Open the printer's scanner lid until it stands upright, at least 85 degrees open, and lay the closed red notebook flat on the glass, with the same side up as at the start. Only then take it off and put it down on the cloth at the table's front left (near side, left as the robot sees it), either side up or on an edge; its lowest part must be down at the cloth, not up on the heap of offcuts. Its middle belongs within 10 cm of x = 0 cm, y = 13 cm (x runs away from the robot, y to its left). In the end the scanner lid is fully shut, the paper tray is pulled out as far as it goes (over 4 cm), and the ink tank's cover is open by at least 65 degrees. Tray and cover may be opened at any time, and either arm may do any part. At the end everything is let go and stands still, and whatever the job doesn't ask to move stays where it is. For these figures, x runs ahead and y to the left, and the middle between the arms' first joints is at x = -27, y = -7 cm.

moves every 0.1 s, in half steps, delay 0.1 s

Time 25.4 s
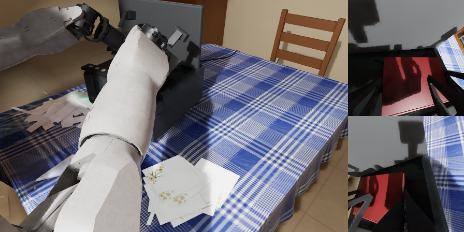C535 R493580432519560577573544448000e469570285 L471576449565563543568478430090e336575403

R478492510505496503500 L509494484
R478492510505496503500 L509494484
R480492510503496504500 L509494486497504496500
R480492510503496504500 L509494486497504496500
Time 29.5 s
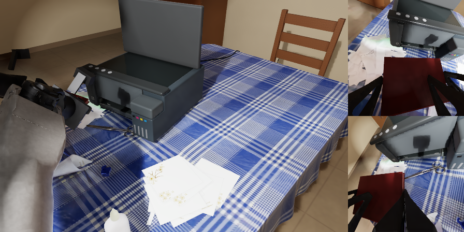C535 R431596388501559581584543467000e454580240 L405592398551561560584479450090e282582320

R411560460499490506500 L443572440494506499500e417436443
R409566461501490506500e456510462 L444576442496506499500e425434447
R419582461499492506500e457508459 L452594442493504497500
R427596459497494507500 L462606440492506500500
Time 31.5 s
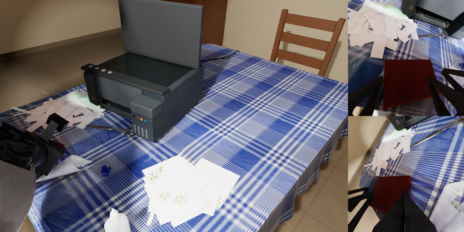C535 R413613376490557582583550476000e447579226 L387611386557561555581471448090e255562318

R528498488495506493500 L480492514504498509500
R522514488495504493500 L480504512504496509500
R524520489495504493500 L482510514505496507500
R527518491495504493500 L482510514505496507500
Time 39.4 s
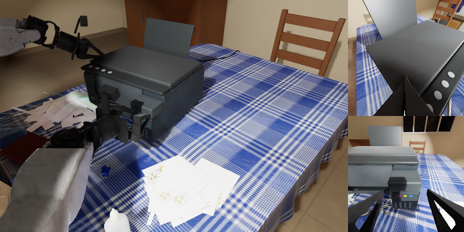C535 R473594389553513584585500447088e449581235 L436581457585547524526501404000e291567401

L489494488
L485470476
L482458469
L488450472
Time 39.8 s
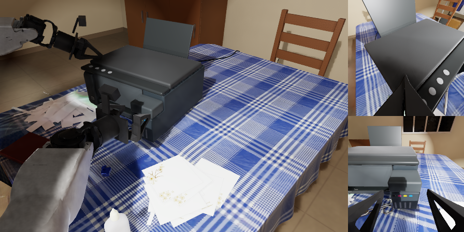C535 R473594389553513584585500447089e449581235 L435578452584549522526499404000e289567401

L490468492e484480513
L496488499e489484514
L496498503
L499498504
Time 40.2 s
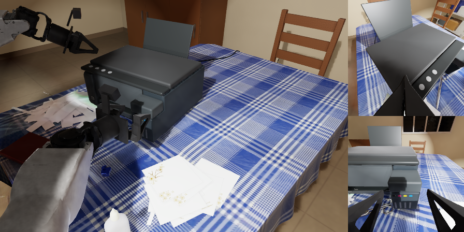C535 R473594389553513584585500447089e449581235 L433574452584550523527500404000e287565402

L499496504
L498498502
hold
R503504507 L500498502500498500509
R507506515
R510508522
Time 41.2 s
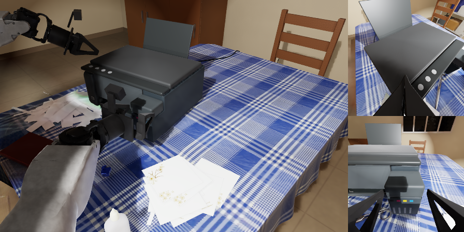C535 R476596394553513584585499447089e449582239 L433575451583550523527499404000e287563403

R502500508500500500495
R498500502500500502495
R498500502500500502495
R498500502500500500495
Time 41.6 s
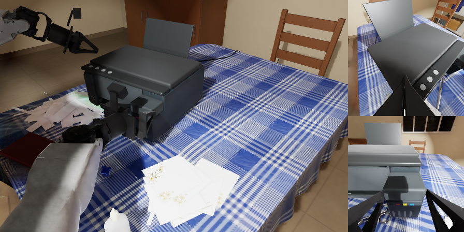C535 R476596394553513584585499447081e450583240 L433574452583550524528499404000e286563404

R498498502502500500495
R498498502502500500495
R500500502500500500495
R500500502500500500495
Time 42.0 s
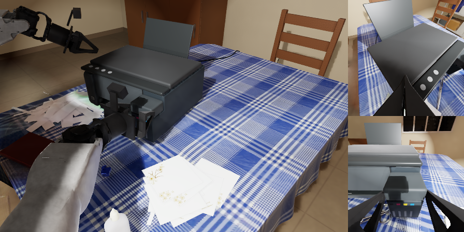C535 R476596395553513584585499447080e449583240 L433574452583550524528499404000e286563404

R500492498496500503509 L500504488507502503500
R498484498493500505500 L501506473513506506500
R497478496489500508500 L503514442524510510500
R499472496489500506500 L503518422531514512500
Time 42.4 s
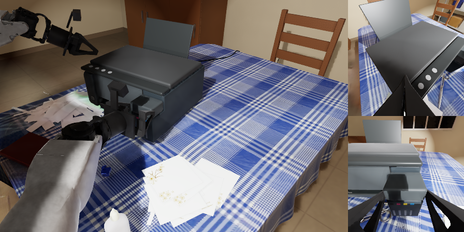C535 R476596394553520583584499447080e450583241 L434575448582550526525510404000e285561404

R500468498491500506500 L506522405536516515500e484478513
R498466500493498505500 L504524405538516515500e491480514
R500464502493498505500 L504520414540516517500
R501464504491500504500 L505516422542516516500
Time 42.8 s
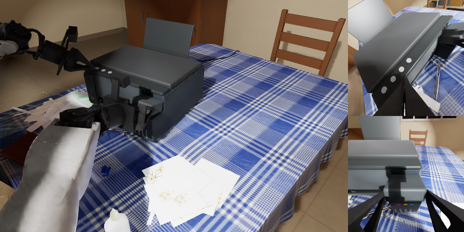C535 R476592394551529581584500446079e451583242 L434582428580552530511536408000e283559406

R503464507491500504500e496506519 L509522441546518516500
R506464509491500506500e492508522 L510530457546518517500
R509464513493500505500 L511538484551518521500
R511462516495500505500 L513538502553518520500
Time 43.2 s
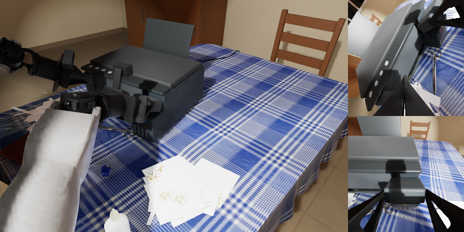C535 R476589395549539578585499447080e451583245 L436589416578551537493565424000e286557410

R514460520494500503500 L513536514553518520500
R514464520493500503500e494508540 L512538512553518520500
R512472518491502506500e490510541 L514538509551518519500
R512474518491502506500 L514536509548516517500
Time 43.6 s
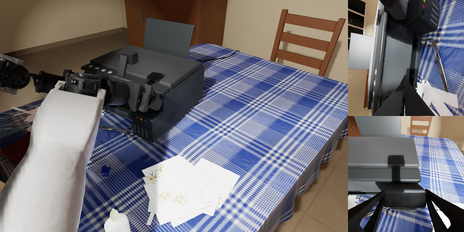C535 R478584398547546575585500447080e451584252 L438598416577547544473585455000e292555415

R512478518493500503500 L522538516535510512500
R514478520494500503500 L529542521524506508500e531524492
R511484512 L530538517511502504500e525534481
R503488506 L524536508
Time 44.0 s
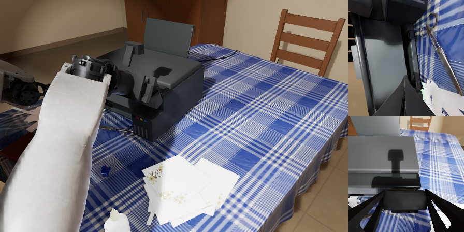C535 R480581401546551572584500446080e451585257 L442605421576543549465590475000e297556416

R502494500 L510528498
R502496500 L506510499
R500496500
R500496500
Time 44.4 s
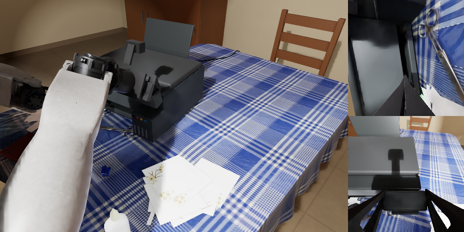C535 R480581401546551572584500446080e451585258 L443609421576544549465590474000e299559415

R502496500
R502496500
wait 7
R500496500500500500514 L506514511500500500490
R500496500500500500510 L512526522
R500504500498500502507 L518532527
R500512498 L518524529
R488502482 L519512525
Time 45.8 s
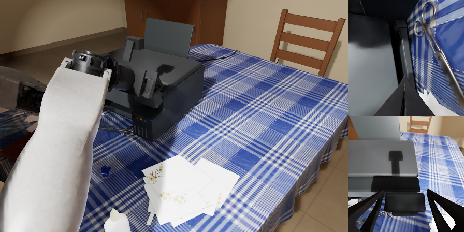C535 R481579401547550573584500446089e451585258 L445615424575545548464589473000e301560414

R479490467e500498469 L518504527e510514490
R472488442500498500500e499496441 L517504523e506516487
R473494424502498498500 L511512516
R501520410505500495500 L503524504
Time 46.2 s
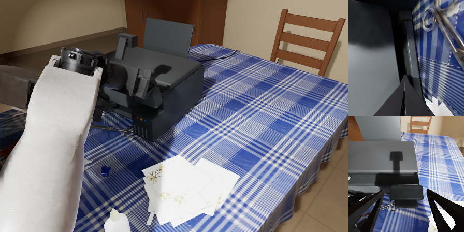C535 R476575393546549574585501447089e451583249 L449615429576543549465590474000e303562412

R523540408507500495500 L500524500
R538552403507500493500 L497528496
R545558397506502491500 L495540493
R538558403507500493500 L487538484
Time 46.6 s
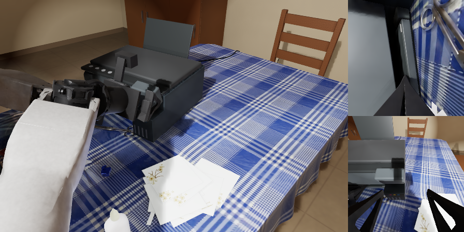C535 R483581376549540577584501446089e452577228 L450616430577539550468592477000e303564411

R533554406507500493500 L479536474493500507500e485516476
R525540430505500493500 L468536459493502507500e475514474
R517534450 L459538447493500507500
R506520476 L458538439491500508500
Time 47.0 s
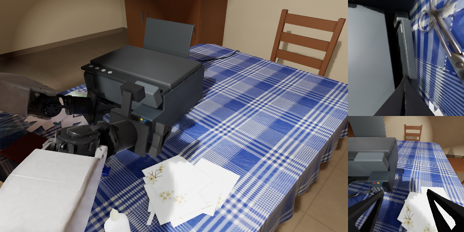C535 R487589362550534579584499446089e453569212 L447616427577537551470593478000e301566408

R502508491e490500492 L459536437492502510500
R500504498e491504498 L462530442492504510500
L463524448492502510500e471506479
R494508499 L472508461491502508500e474504483
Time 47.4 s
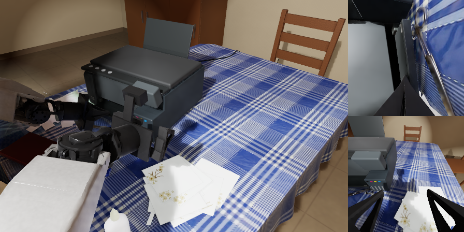C535 R489588362551533579584499446089e453568210 L443616419577539550468592477000e297566406

R496508499 L478490470493500505500
R498504498 L484480479495502505500
L492464491
L493476505e489498496
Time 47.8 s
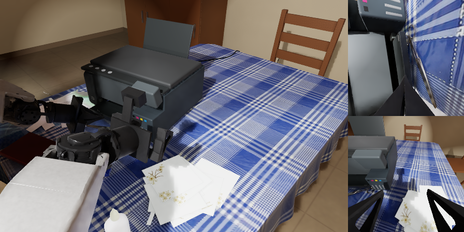C535 R488588362551534579584499446089e453568210 L440615412577544547465590473000e294566405

L497488507e493504493
L496498503
L496510491
L497506496
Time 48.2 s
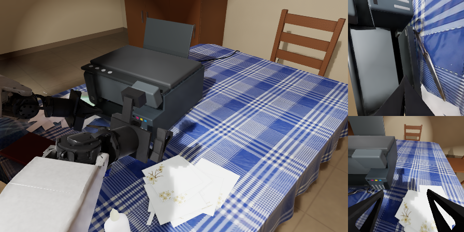C535 R488588362551534579584499446089e453568210 L439612415576543549465590475000e293565405

hold
hold
L497484494
L494468489500502500500
L479438478500508500540
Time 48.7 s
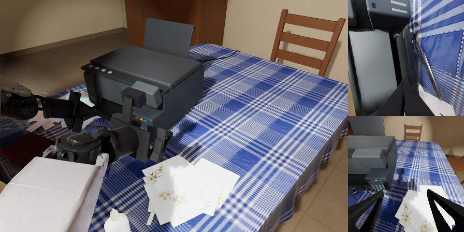C535 R488588362551534579584499446089e453568210 L439610412577544547465590473000e291564405

L465420476502512500540
L454420483504514499540e440452514
L450434485502514500540e436452506
L456460484500512502540
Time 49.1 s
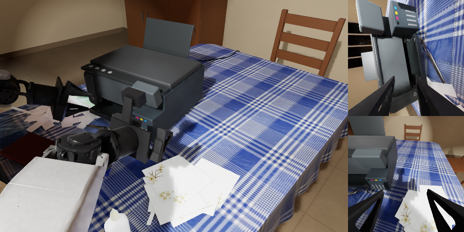C535 R488588362551534579584499446089e453568210 L433594409581541541465591478057e284557409

L465484478499510504533
L482492493500504502517
L494496499500500500506e493500493
Le497506493
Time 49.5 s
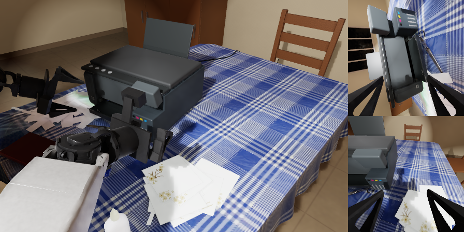C535 R488588362551534579584499446089e453568210 L428593407582544538461590479089e279552410

L501500496
hold
hold
hold
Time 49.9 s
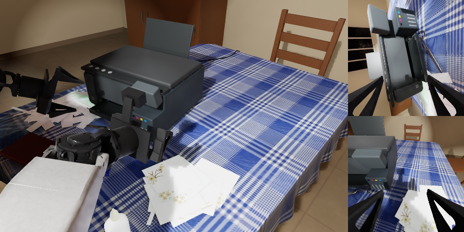C535 R488588362551534579584499446089e453568210 L428593407581544538461590479089e278553409

hold
hold
hold
hold
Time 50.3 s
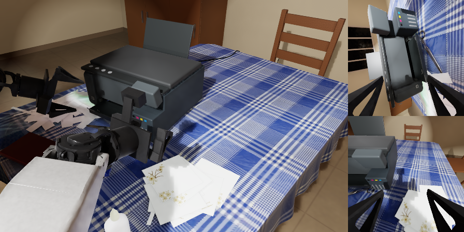C535 R488588362551534579584499446089e453568210 L428592407582544538462590479089e278553409

hold
hold
hold
hold
